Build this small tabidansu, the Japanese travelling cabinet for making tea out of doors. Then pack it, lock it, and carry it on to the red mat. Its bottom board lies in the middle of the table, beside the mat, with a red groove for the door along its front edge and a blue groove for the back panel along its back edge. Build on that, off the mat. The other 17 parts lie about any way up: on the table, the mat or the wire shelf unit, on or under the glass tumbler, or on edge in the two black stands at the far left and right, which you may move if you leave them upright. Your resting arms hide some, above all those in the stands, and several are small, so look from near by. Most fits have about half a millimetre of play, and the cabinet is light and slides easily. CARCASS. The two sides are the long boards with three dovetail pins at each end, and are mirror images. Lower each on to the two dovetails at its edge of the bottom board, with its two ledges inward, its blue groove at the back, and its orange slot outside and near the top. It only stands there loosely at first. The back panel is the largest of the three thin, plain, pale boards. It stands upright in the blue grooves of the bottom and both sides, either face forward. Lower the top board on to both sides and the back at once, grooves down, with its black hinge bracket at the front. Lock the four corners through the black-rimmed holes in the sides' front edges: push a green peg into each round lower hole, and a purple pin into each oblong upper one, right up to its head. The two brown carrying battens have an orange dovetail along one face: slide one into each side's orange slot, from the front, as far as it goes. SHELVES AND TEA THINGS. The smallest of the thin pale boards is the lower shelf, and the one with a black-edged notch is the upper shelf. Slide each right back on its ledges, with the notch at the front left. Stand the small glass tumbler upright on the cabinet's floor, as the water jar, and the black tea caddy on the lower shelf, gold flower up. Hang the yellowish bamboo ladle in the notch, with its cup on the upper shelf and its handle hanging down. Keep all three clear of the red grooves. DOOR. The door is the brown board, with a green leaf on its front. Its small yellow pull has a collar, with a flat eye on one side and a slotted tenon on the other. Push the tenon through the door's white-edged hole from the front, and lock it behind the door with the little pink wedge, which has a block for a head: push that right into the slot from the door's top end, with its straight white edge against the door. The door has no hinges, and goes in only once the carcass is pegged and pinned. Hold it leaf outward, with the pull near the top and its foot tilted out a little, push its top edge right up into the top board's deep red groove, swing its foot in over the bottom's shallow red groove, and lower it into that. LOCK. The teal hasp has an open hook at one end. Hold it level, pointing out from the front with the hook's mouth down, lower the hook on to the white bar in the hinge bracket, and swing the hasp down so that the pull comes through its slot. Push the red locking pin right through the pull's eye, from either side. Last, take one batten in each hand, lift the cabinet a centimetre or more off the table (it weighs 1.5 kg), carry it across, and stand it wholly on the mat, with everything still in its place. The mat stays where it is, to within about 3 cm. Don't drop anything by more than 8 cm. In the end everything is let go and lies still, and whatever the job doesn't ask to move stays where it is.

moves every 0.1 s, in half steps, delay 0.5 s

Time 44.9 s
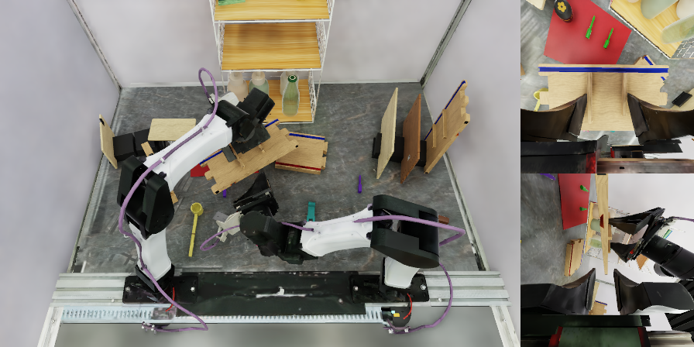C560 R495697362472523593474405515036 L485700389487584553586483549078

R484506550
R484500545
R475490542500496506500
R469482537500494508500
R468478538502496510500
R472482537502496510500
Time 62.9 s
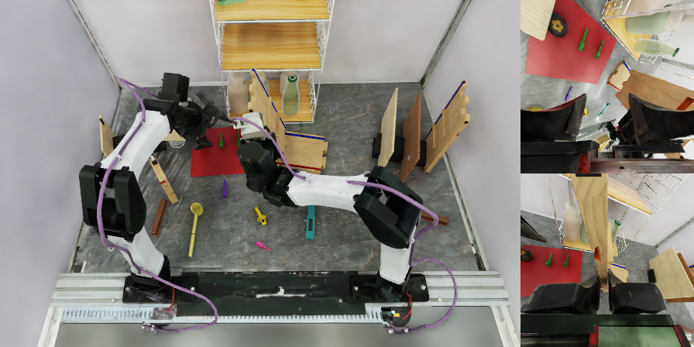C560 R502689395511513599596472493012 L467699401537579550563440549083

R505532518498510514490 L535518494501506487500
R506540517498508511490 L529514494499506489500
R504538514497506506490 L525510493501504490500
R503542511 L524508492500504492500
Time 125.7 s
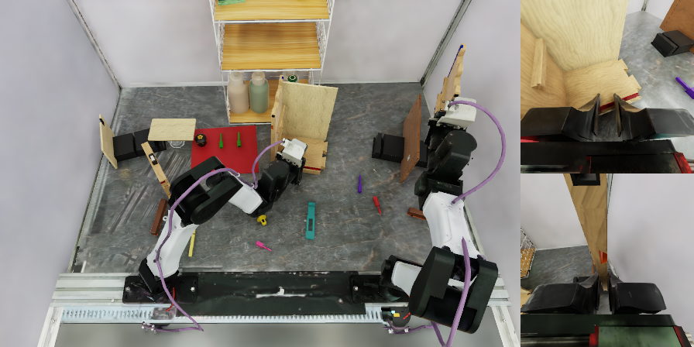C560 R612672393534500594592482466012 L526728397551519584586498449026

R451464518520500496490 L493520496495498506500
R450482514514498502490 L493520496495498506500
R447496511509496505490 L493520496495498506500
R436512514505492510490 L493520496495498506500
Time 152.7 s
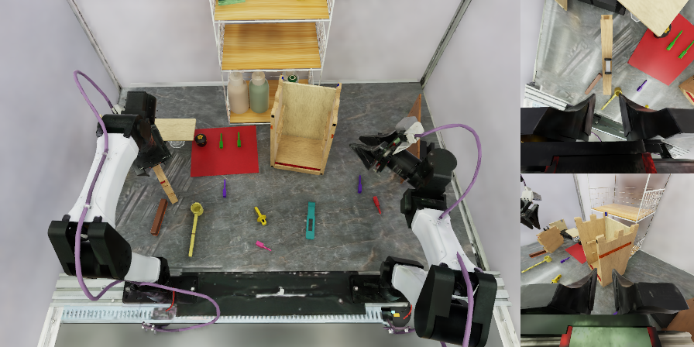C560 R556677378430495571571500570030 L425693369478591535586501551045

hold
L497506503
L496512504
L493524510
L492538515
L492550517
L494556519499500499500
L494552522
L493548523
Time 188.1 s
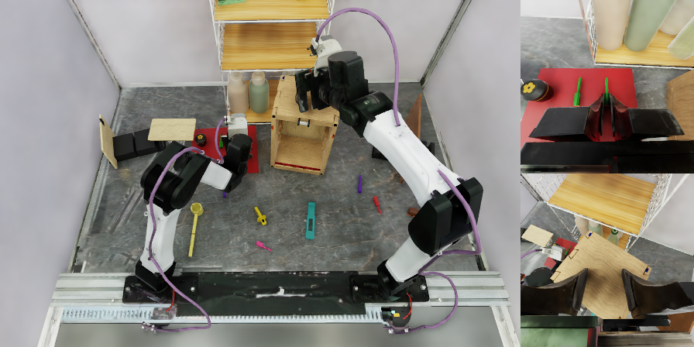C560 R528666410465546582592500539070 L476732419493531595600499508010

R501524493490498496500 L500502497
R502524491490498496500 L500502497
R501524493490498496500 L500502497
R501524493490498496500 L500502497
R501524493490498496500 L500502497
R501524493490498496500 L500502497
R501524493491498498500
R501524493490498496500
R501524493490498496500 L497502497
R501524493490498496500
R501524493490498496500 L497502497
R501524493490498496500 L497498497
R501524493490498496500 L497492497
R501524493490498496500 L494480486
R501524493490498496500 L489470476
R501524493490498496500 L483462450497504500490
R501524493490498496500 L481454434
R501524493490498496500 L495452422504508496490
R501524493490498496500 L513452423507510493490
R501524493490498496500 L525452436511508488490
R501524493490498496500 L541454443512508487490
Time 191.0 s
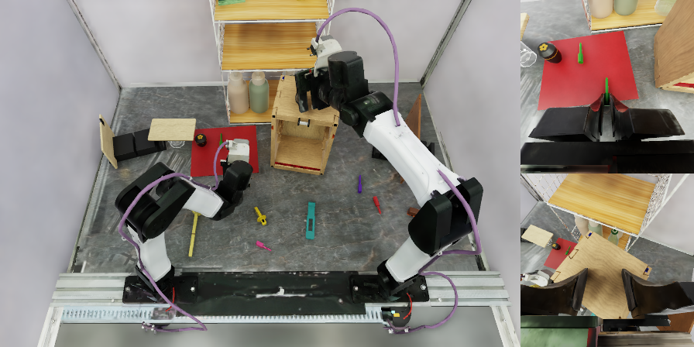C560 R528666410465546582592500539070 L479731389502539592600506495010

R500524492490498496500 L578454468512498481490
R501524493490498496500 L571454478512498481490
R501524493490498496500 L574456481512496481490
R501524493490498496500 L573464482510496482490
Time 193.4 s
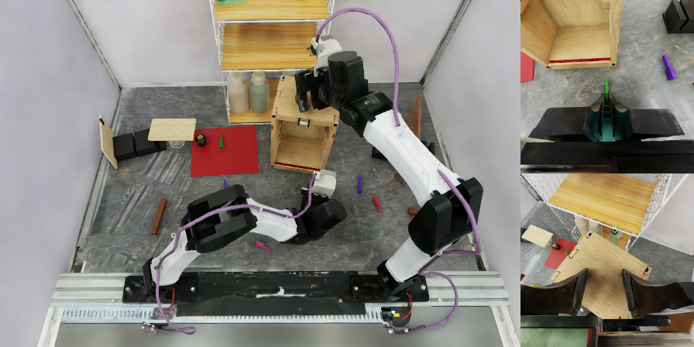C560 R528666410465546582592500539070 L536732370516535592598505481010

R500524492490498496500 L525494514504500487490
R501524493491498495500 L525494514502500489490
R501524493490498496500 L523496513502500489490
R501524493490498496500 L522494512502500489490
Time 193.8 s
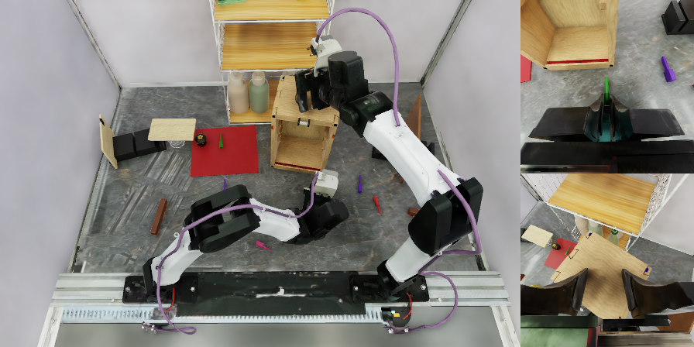C560 R528666410465546582592500539070 L537733370516534593598505481010

R501524493490498496500 L519494512502500489490
R501524493490498496500 L518494510501500490490
R501524493490498496500 L518494510501500490490
R501524493490498496500 L516494509501500490490
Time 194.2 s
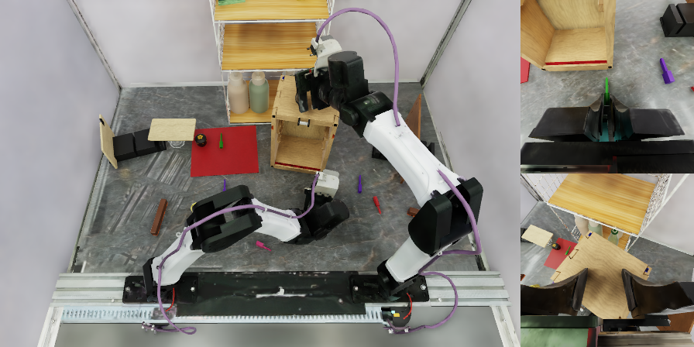C560 R528666410465546582592500539070 L538733371516533593598505482010

R501524493490498496500 L513494506500500492490
R501524493490498496500 L510494504500502492490
R501524493491498495500 L507494504
R501524493490498496500 L504494501
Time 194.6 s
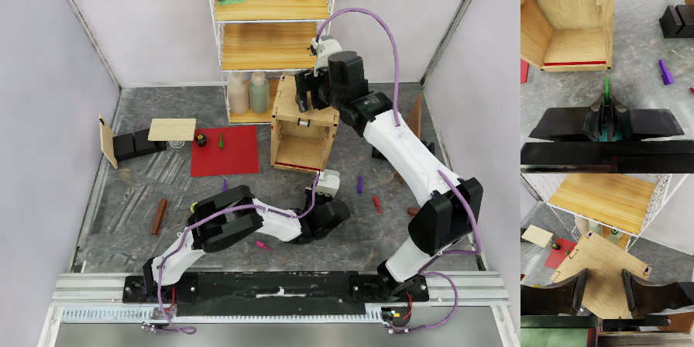C560 R528666410465546582592500539070 L539733372516532593598504482010

R501524493490498496500 L501494501
R501524493490498496500 L500494500
R501524493490498496500 L500494500
R501524493490498496500 L497496500
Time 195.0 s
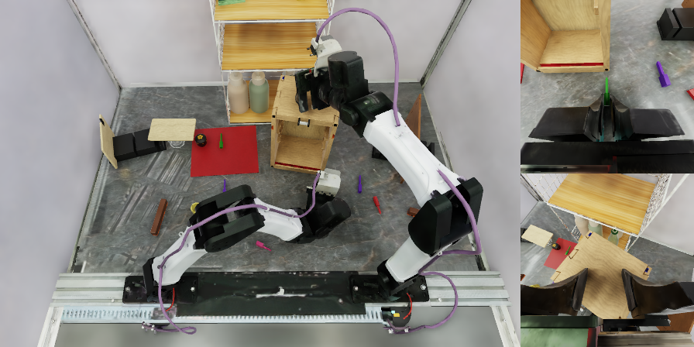C560 R528666410465546582592500539070 L540733372518532593598502481010

R501524493491498495500 L497496500
R501524493490498496500 L497496500
R501524493490498496500 L497498500
R501524493490498496500 L496498499
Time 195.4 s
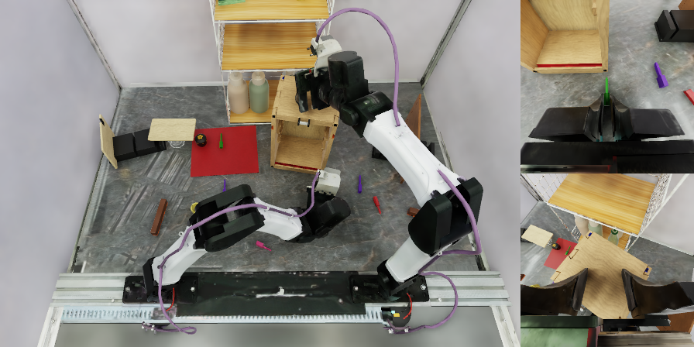C560 R528666410465546582592500539070 L541733372518532593598500481010

R501524493490498496500 L496498499
R501524493490498496500 L496498499
R501524493490498496500
R501524493491498498500 L497496500
R501524493490498496500 L500496500
R501524493490498496500 L500496500
R501524493490498496500 L499494504
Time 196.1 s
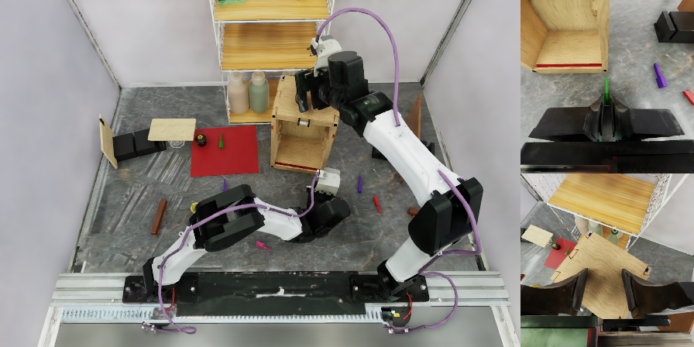C560 R528666410465546582592500539070 L541733372518532593598500481010

R501524493490498496500 L498492509
R501524493490498496500 L498492511501498501490
R501524493490498496500 L496490513
R501524493490498496500 L498490511
R501524493490498496500 L500490508
R501524493490498496500 L503490506
R501524493493498496500 L503490503
R501524493491498495500 L503490503
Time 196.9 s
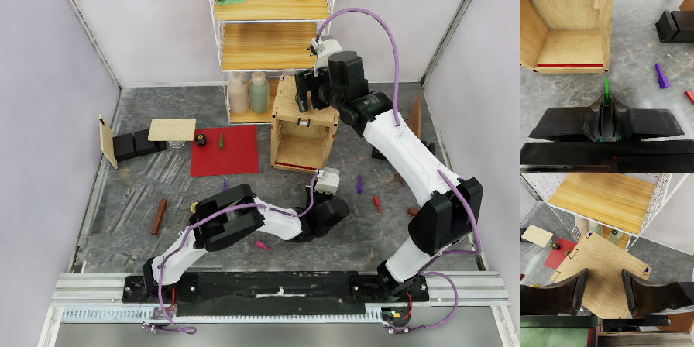C560 R528666410465546582592500539070 L540733373518532593598500481010

R501524493490498496500 L503492503
R501524493490498496500 L503492503
R501524493490498496500 L503492503
R501524493490498496500 L503492503
R501524493490498496500 L503492503
R501524493490498496500 L503492503
R501524493490498496500 L503492503
R501524493490498496500 L503492503
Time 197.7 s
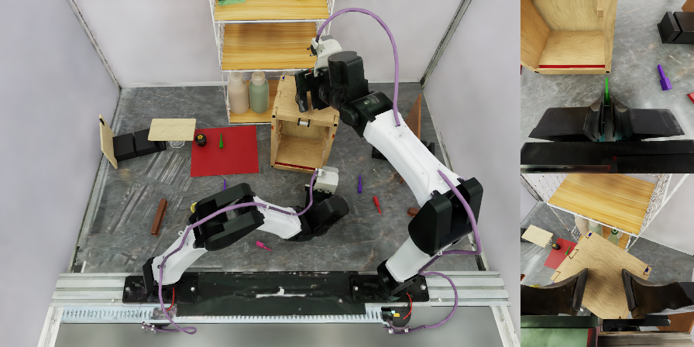C560 R528666410465546582592500539070 L540733374517532593598500482010

R501524493490498496500 L503494503
R501524493493498496500 L503494500
R501524493490498496500
R501524493490498496500
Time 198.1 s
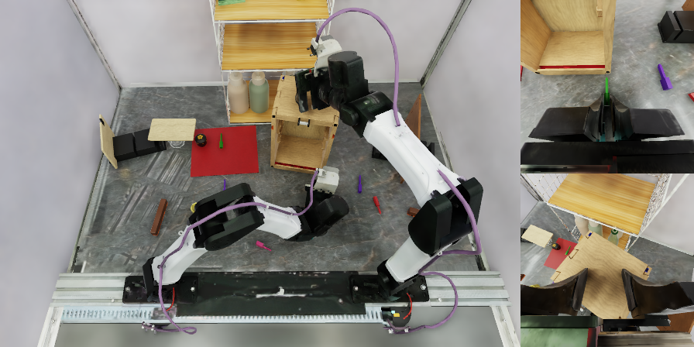C560 R528666410465546582592500539070 L540733374517532593598501481010

R501524493490498496500
R501524493490498496500
R501524493490498496500
R501524493490498496500
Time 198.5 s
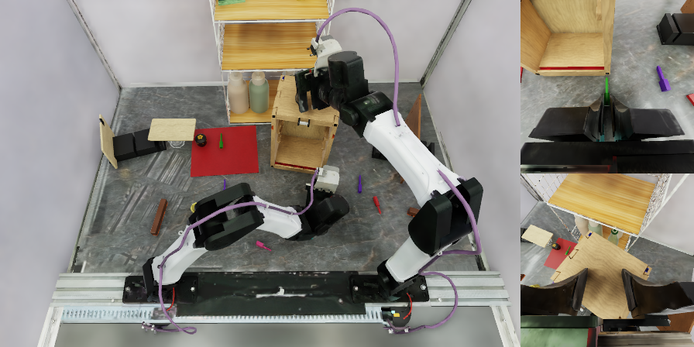C560 R528666410465546582592500539070 L540732374517531593598500482010

R501524493490498496500
R501524493490498496500 L500502500
R501524493490498496500 L501502501
R501524493490498496500 L503500503
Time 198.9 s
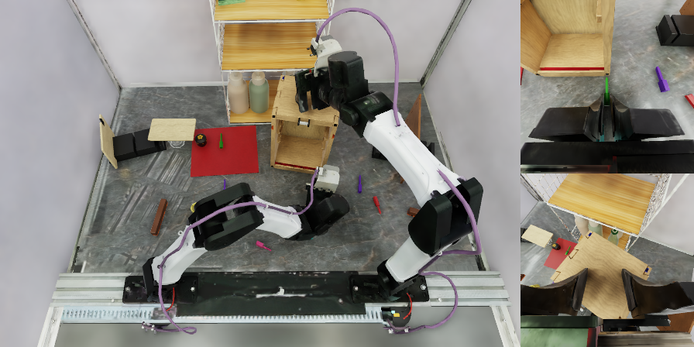C560 R528666410465546582592500539070 L540732374517531593598500482010

R501524493490498496500 L502502504
R501524493490498496500 L502504504
R501524493490498496500 L500506506
R501524493490498496500 L500506506
R501524493490498496500 L500508506
R501524493490498496500 L497510506
R501524493490498496500 L497512506
R501524493490498496500 L497514506
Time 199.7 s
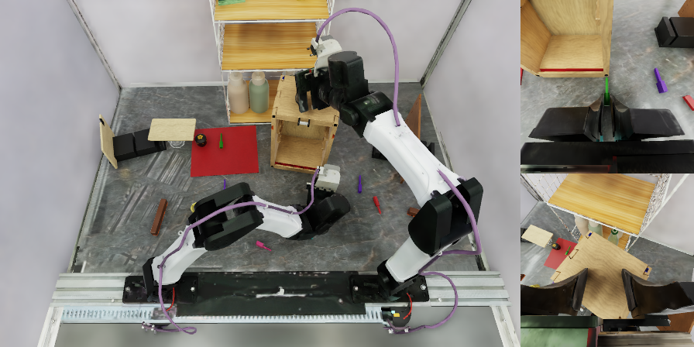C560 R528666410465546582592500539070 L541731375518531594598500482010

R501524493490498496500 L497514506
R501524493490498496500 L499514504
R501524493490498496500 L497516503
R501524493490498496500 L499516504
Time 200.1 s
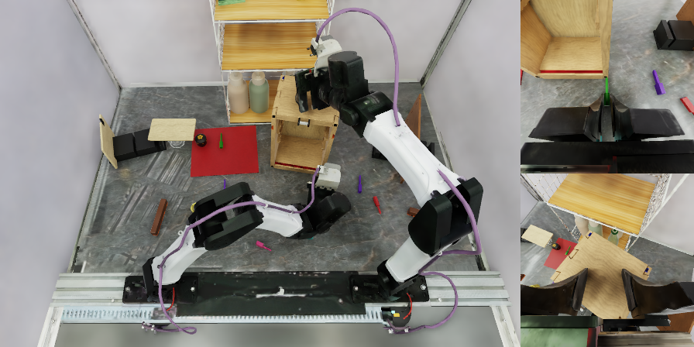C560 R528666410465546582592500539070 L541730375518530594598499482010

R501524493490498496500 L499516504
R501524493490498496500 L500516503
R501524493490498496500 L501516501
R501524493490498496500 L501516501
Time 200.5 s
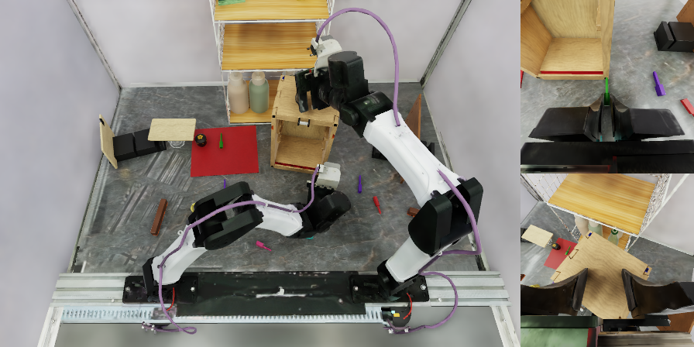C560 R528666410465546582592500539070 L541730376517530594598499482010

R501524493490498496500 L501516501
R501524493490498496500 L501516501
R501524493490498496500 L500514503
R501524493490498496500 L499508504
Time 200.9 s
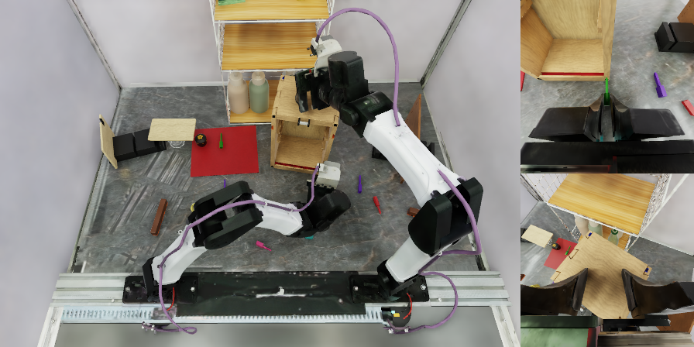C560 R528666410465546582592500539070 L541730376517530594598499482010

R501524493490498496500 L499498504
R501524493490498496500 L501494501
R501524493490498496500 L500494503
R501524493490498496500 L502494504
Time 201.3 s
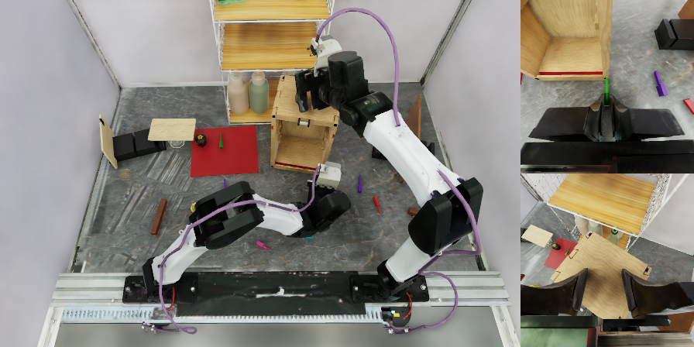C560 R528666410465546582592500539070 L541732376518531593598501481010

R501524493490498496500 L502494504
R501524493490498496500 L502494504
R501524493490498496500 L502496504
R501524493490498496500
R501524493490498496500
R501524493490498496500
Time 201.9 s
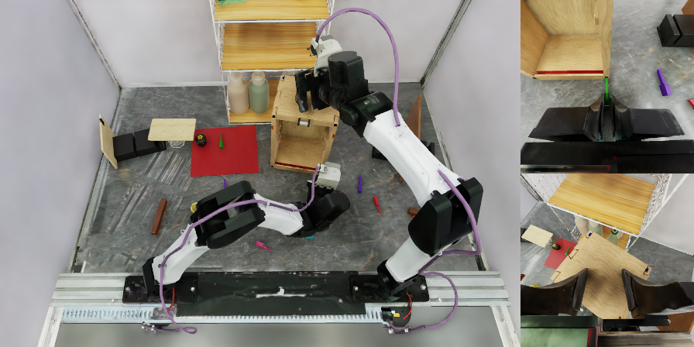C560 R528666410465546582592500539070 L541732377517532593598501481010

R501524493490498496500 L501498501
R501524493490498496500 L503498503
R501524493490498496500 L503498503
R501524493490498496500
R501524493490498496500
R501524493490498496500
R501524493490498496500
R501524493490498496500
R501524493490498496500
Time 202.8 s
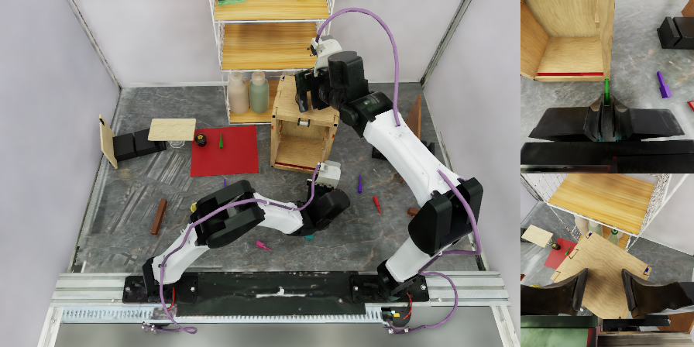C560 R528666410465546582592500539070 L541732378517531593598501482010

R501524493490498496500
R501524493490498496500
R501524493490498496500
R501524493490498496500
R501524493490498496500
R501524493490498496500
R501524493490498496500
R501524493490498496500 L502500507
R501524493490498496500 L502500513
R501524493490498496500 L504500520
R501524493490498496500 L505500521
R501524493490498496500 L505500521
R501524493490498496500 L504500520
R501524493490498496500 L502500513
R501524493490498496500 L503500511
R501524493490498496500 L503500511
R501524493490498496500 L502500513
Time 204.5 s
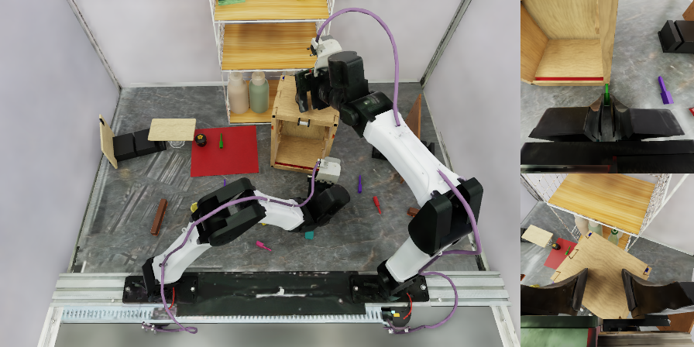C560 R528666410465546582592500539070 L542732381517531593598500482010

R501524493490498496500 L504500514
R501524493490498496500 L504500514
R501524493490498496500 L502500510
R500524492490498496500 L502500504
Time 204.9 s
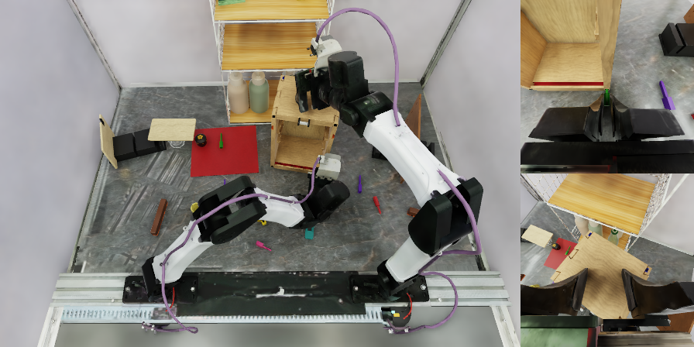C560 R528666410465546582592500539070 L542732384517531593598500482010

R501524493490498496500 L502500504
R501524493490498496500 L500500506
R501524493490498496500 L502500504
R501524493490498496500 L502500504
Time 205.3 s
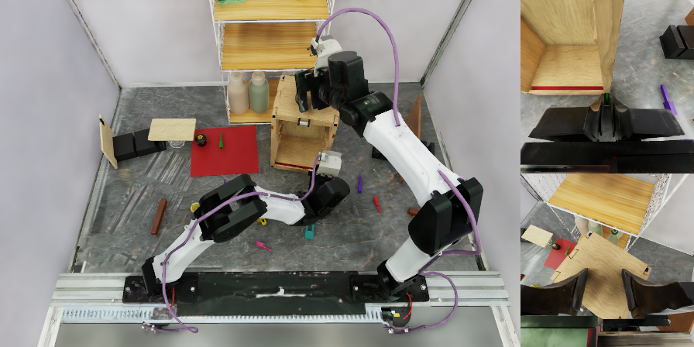C560 R528666410465546582592500539070 L543732386517531593598501482010

R501524493490498496500 L500500506
R501524493490498496500 L502500504
R501524493490498496500 L502500504
R501524493490498496500 L502500504
R501524493490498496500 L502500504
R501524493490498496500 L502500504
R501524493490498496500 L502500504
R501524493490498496500 L502500504501498499515
R501524493490498496500 L502500504501498499515
R501524493490498496500 L502500504500498497513
R501524493490498496500 L492500506
R501524493490498496500 L489500506
R501524493490498496500 L489500506
R501524493490498496500 L490500505
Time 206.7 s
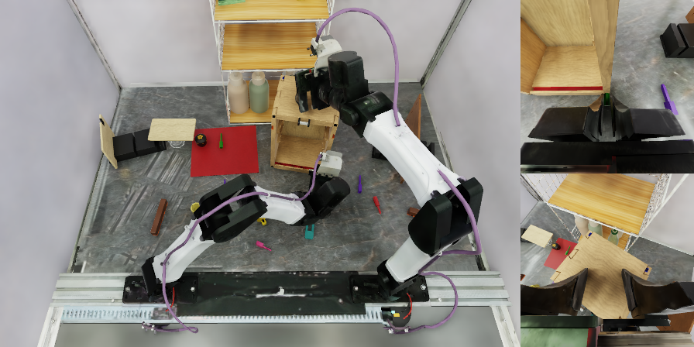C560 R528666410465546582592500539070 L544732385519532593598501480023

R500524492490498496500 L489498501
R501524493490498496500 L488496495
R501524493490498496500 L487492485
R501524493490498496500 L484486472
R501524493490498496500 L481482464
R501524493490498496500 L481478458
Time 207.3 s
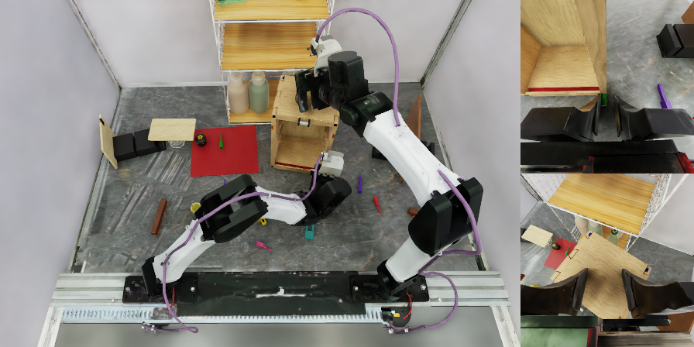C560 R528666410465546582592500539070 L544732385519531593598500480024

R501524493490498496500 L489470452
R501524493490498496500 L496468451
R501524493490498496500 L496472451499504504500
R501524493490498496500 L496480445499506507500
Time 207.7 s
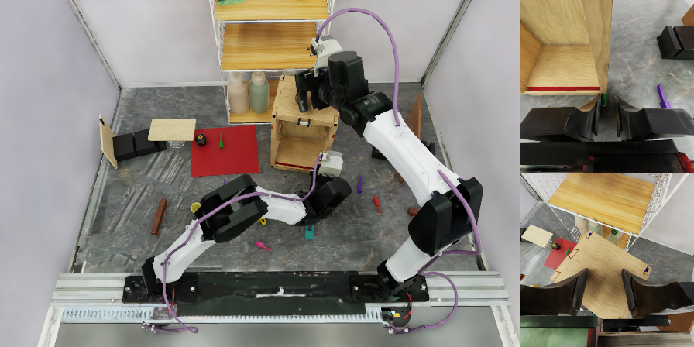C560 R528666410465546582592500539070 L543733385517531593598499483024

R501524493490498496500 L497486441498508509500
R501524493490498496500 L496488442498506509500
R501524493490498496500 L498488449498506509500
R501524493490498496500 L496490456498506509500
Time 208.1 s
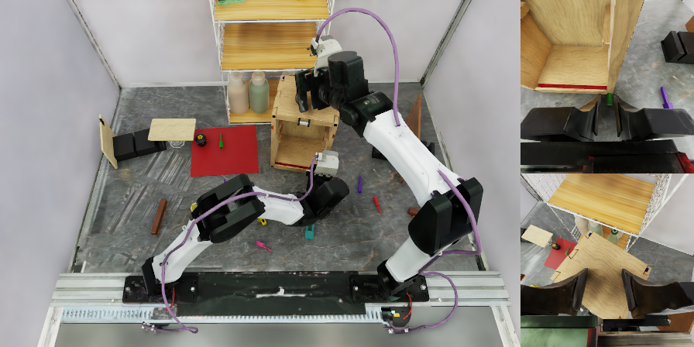C560 R528666410465546582592500539070 L541729385515530594599497486024

R501524493490498496500 L497492459496506510500
R501524493490498496500 L495492461496506510500
R501524493490498496500 L495492461496506510500
R501524493490498496500 L498490460498506509500
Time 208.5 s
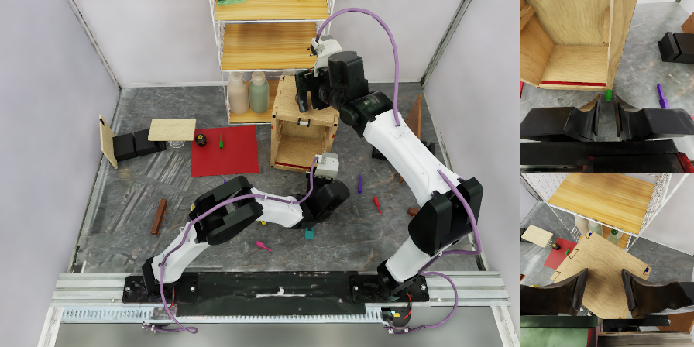C560 R528666410465546582592500539070 L541728382515529594599497485024

R501524493490498496500 L500490465497506506500
R501524493490498496500 L500496476499504504500
R501524493490498496500 L495506490
R501524493490498496500 L493510502
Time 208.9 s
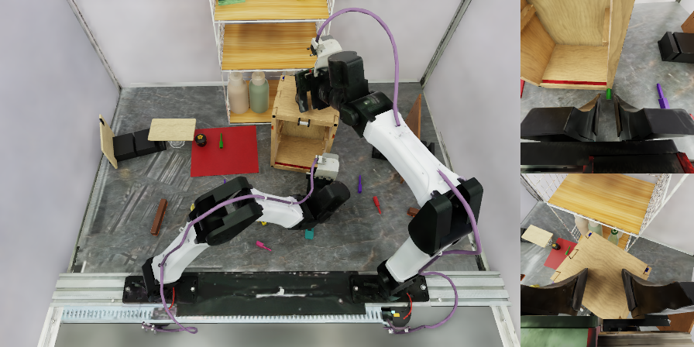C560 R528666410465546582592500539070 L540729381515530594599498485024

R501524493490498496500 L494510503
R501524493490498496500 L497506506
R501524493490498496500 L499504504
R500524492490498496500 L500506503
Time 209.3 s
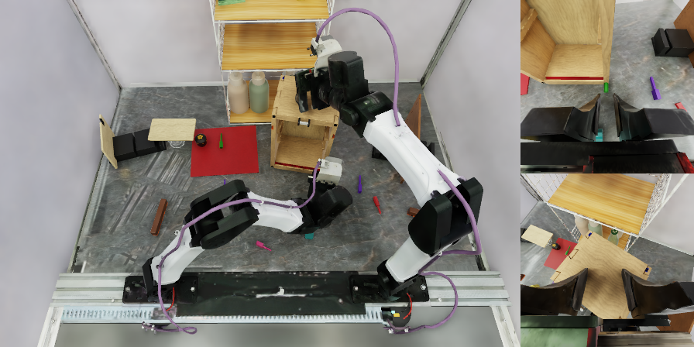C560 R528666410465546582592500539070 L541726377517531594598500482024

R501524493490498496500 L501504501
R501524493490498496500 L501504501
R501524493490498496500 L501504501
R501524493490498496500 L501504501
R501524493490498496500 L501504501
R501524493490498496500 L503504500
R501524493490498496500
R501524493490498496500
R501524493490498496500
R501524493490498496500
R501524493490498496500 L492504500499500499512
R501524493490498496500 L484502499499498499512
R501524493490498496500 L460502499497496497508
R501524493490498496500 L438496500494494495500
R501524493490498496500 L418484504495492493500
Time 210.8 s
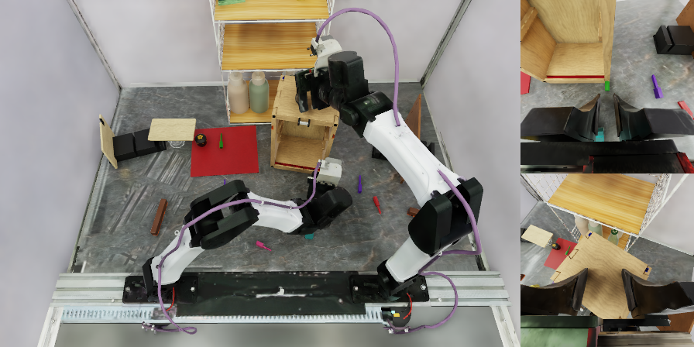C560 R528666410465546582592500539070 L541727376517531594598501482024

R501524493490498496500 L414460511497490489500
R501524493490498496500 L424450512499492486500
R501524493490498496500 L424456512500494492500
R501524493490498496500 L423466511499498499500
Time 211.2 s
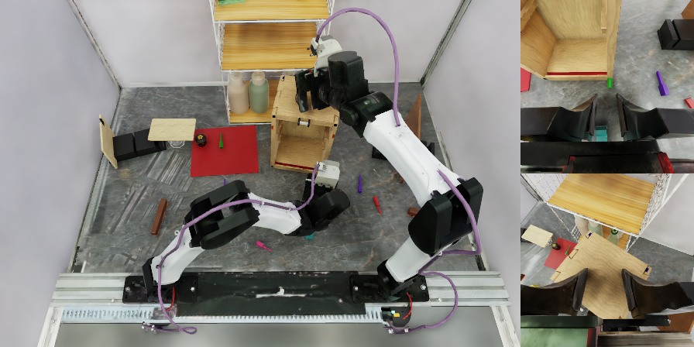C560 R528666410465546582592500539070 L536732375515534593598504483035

R501524493490498496500 L420472511499498504500
R501524493490498496500 L417470517500500508500
R501524493490498496500 L419470521502502513500
R501524493490498496500 L421472525502504515500
